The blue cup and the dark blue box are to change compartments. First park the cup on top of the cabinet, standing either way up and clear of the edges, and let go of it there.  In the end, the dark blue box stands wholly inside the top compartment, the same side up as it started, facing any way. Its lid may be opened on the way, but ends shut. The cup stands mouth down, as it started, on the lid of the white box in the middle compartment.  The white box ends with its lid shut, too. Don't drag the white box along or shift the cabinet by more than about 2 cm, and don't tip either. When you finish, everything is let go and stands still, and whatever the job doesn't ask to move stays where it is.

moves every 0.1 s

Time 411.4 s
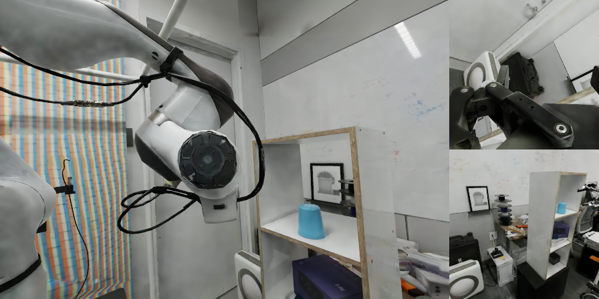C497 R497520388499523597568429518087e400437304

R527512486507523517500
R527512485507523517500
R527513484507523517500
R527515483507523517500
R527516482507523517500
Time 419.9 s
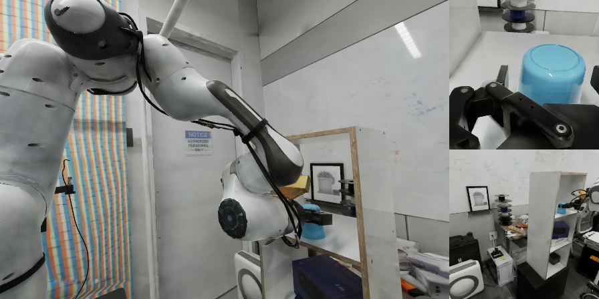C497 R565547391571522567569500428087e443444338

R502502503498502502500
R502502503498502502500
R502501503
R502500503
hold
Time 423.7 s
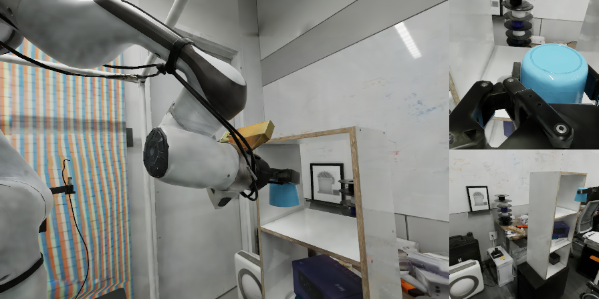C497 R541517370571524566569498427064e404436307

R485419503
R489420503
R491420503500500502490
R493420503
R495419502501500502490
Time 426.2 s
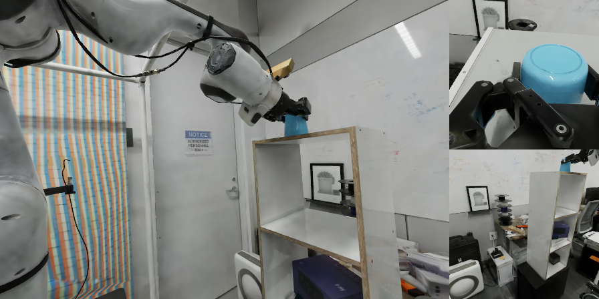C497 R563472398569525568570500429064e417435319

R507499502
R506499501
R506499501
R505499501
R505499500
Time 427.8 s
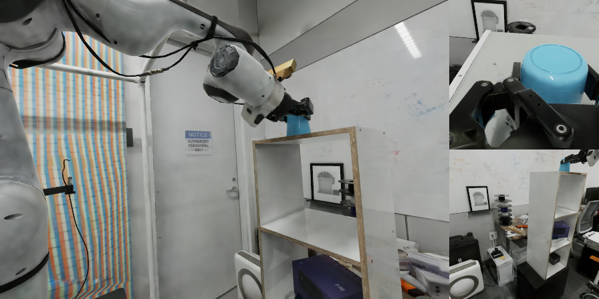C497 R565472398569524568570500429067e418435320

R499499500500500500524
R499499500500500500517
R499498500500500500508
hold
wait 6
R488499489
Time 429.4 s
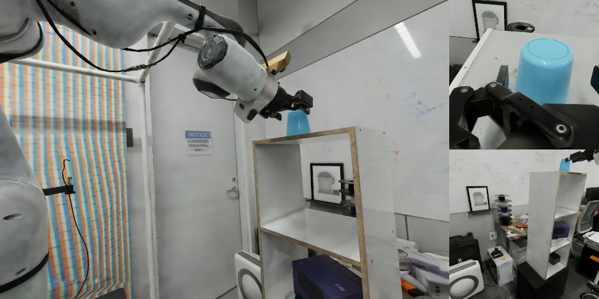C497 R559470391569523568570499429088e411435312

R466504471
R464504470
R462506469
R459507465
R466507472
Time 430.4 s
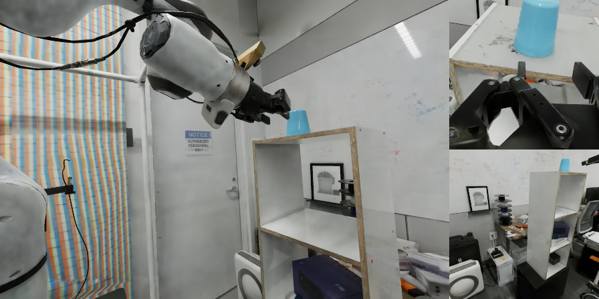C497 R539477372569524568572490431050e392441295

R485551488487497489460
R491554491486497489470
R495553494486497489479
R498553496487497488489
R501554497486497488500
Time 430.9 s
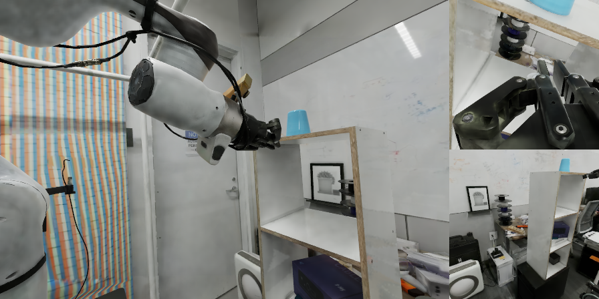C497 R536495370570525567571469437014e392440296

R502555497486497488500
R502555497486497489500
R502556498486497489500
R502556498486497489500
R502556498485497489500
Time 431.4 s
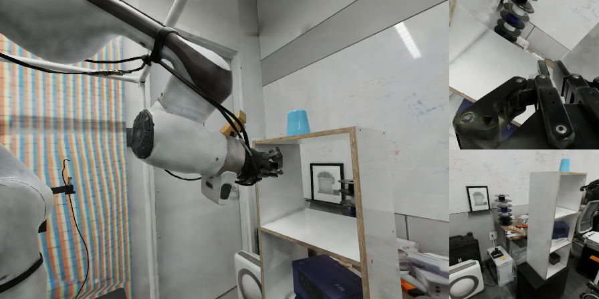C497 R536513370571526566568449447014e398437305

R502556497485497489500
R502556497485497489500
R502556497486497488500
R502556497486498489500
R502557496486498489500
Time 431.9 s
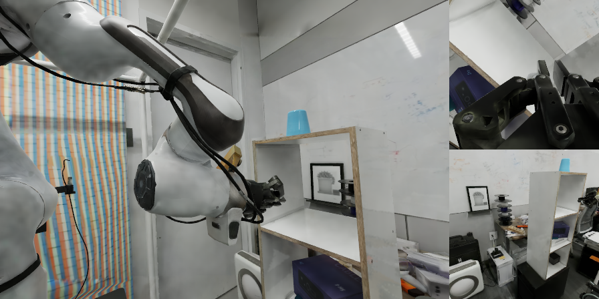C497 R536532370571527565561431461014e409435313

R502557496486498489500
R502557496486497489500
R502558496485497489500
R502558496485498489500
R501558496485498489500
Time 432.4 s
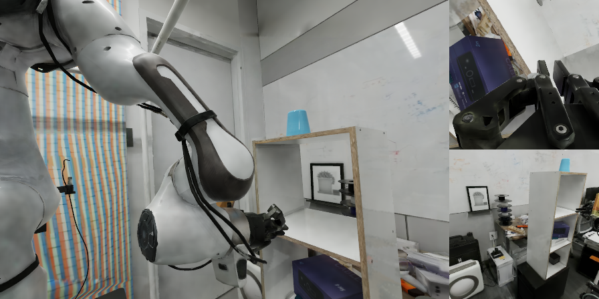C497 R537550370572527564552418477014e424436321

R501558496486498489500
R501558495486498489500
R503558495485498489500
R505558495485498489500
R507557496485498490500
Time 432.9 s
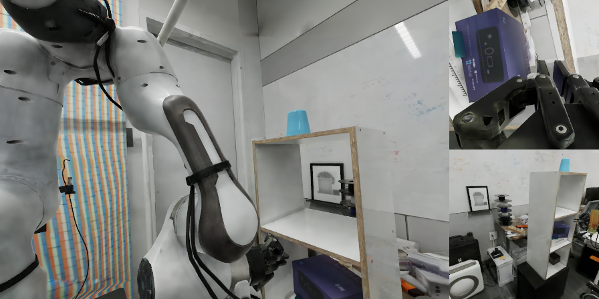C497 R536569370573528562540408494014e441442330

R512556501486497490500
R517556505486497490500
R519553508487498491500
R522548512489498493500
R523541515491498494500
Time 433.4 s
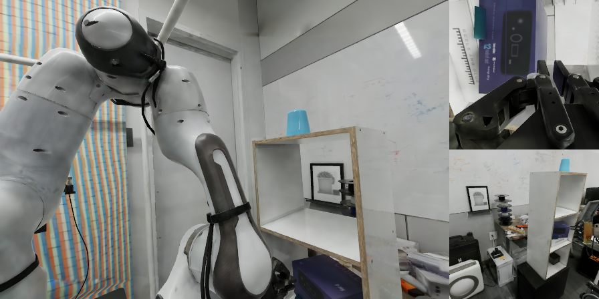C497 R541585372574529561529405509014e457452339

R523534515492499495500
R520528513494500495500
R514521508495500497500e519518504
R512517506496500497500e516514500
R511513503497501498500
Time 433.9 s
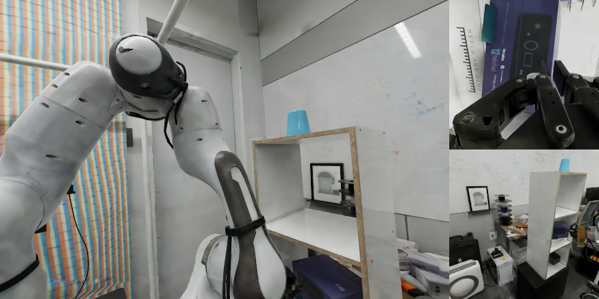C497 R546592378573529561525404516014e463459344

R512512501497502498500
R510511501498502499500
R509512501498502500500
R509512501497502500500
R509512501497502500500e510508492
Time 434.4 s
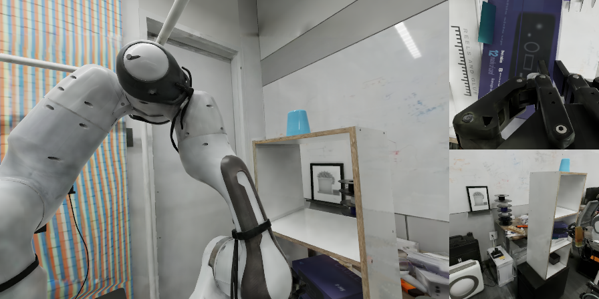C497 R549593380574528561523404516014e465461345

R507511499497502500500e510506490
R505510497497502500500
R503509494498502501500
R501509495498502501500
R500508496498502501500
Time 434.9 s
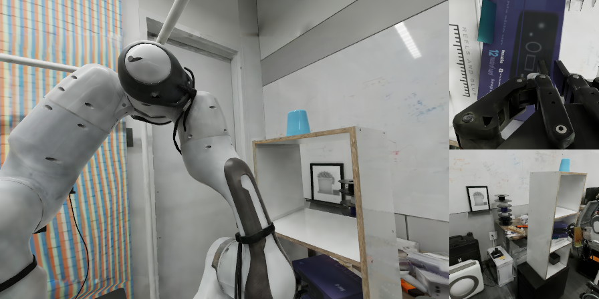C497 R551594380574528561522404517014e467462343

R500508497498502501500
R501506496
R501504497
R501502498
hold
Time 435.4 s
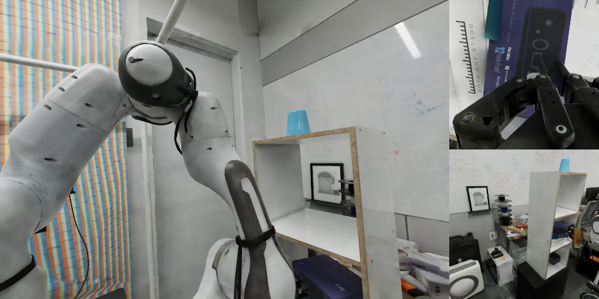C497 R551596380575529559523404518014e468463342

hold
hold
hold
R496500500499499501500
R493501501
R490500501499499502500
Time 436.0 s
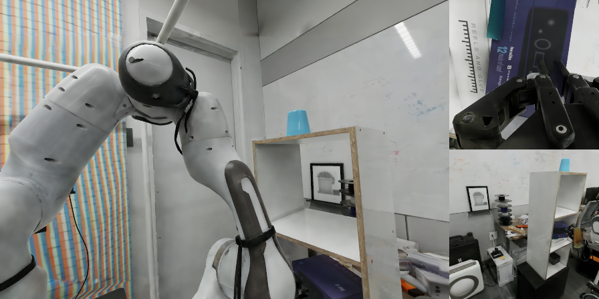C497 R551597379575530559524405519014e468463342

R488500502
R486499502498499502500
R484498501e494491493
R486496501e494491492
R489493500
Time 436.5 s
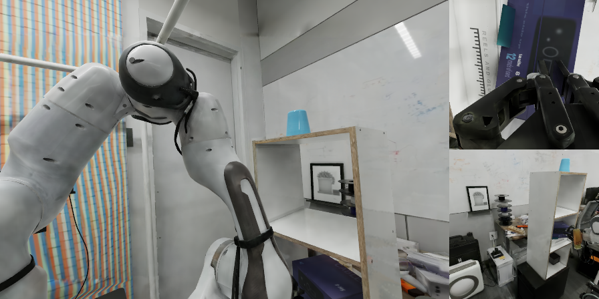C497 R548599381574533559526406521014e468463342

R492491497
R494491497
R494491497
R494492498
R495494499
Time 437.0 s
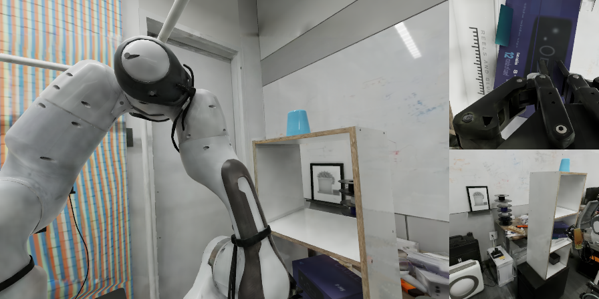C497 R547597380574533559525406521014e467461340

R497497500
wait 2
R501502500
R501502500
R501502500
R501502501
R501502501
R501502501
R501502501
R501502501
R506502508
R512503516
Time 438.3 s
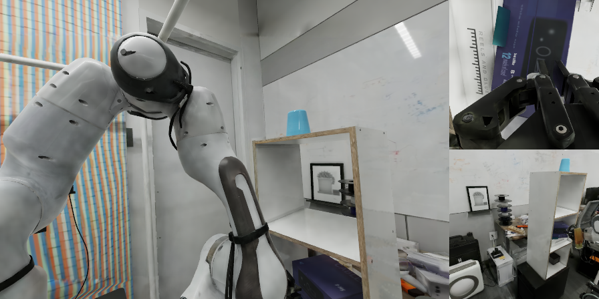C497 R546596381574533559525405521014e466460340

R517504521
R520505523500499501500
R520502517
R520498512
R518496507e503502498
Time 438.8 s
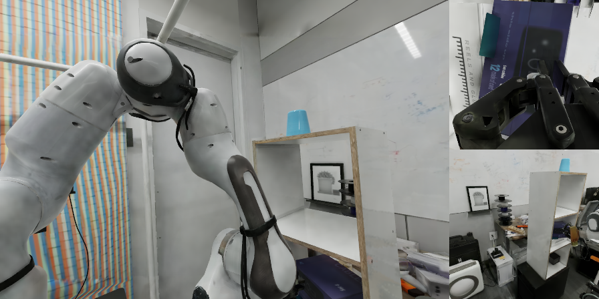C497 R551595386573533561524406522014e467462341

R516494506e502501496
R514494504
R512494502
R509495501
R507495502
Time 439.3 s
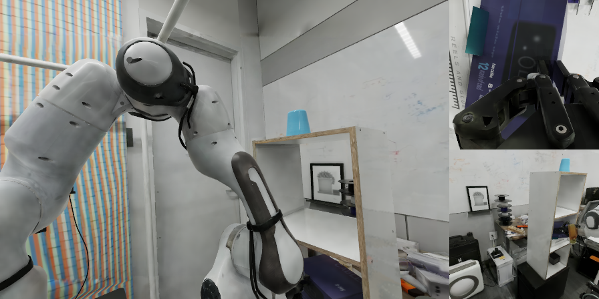C497 R556593388573533560525406522014e467462340

R506496502
R505495502
R505495502
R504495502
R504495502e500498493
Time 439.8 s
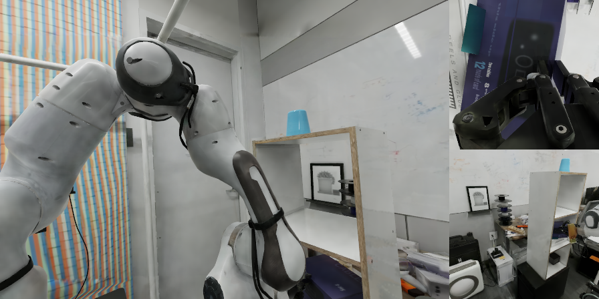C497 R557593388573533560524406522014e467462340

R504494503e500498492
R505493502
R505493501
R505493502
R504493502
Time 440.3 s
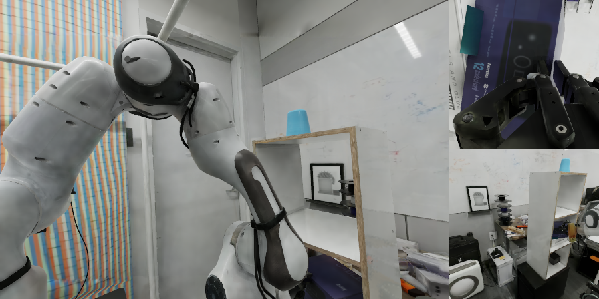C497 R558592388573533560526406521014e468462338

R504492502
R504492502
R504492502
R504492502
R504493502
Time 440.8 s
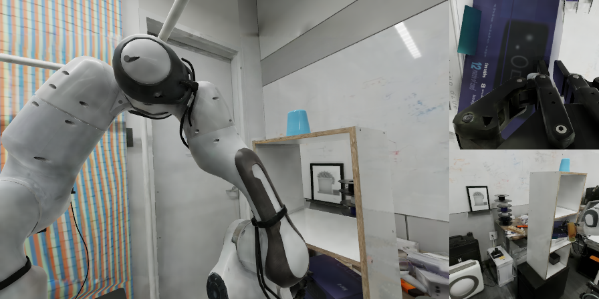C497 R559591388573533560525406522014e468461338

R503494502e499498494
R503494502e499498494
R502495501
R502495501
R502496501
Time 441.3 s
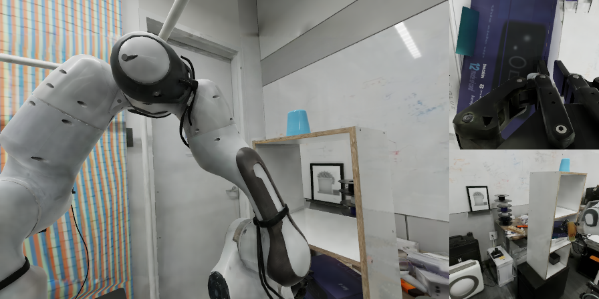C497 R559591388573533560526406521014e468461337

R501496502
R500497501
hold
hold
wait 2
R500502500
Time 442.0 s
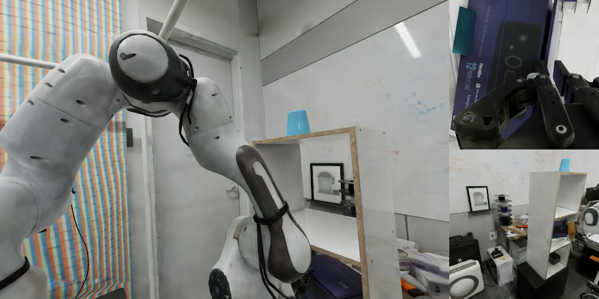C497 R559590389573533560526406521014e467461337

R502503500
R502502500
R503502500
R504501500
R505500501
R506500501
R506499501
R506498502
R506498502
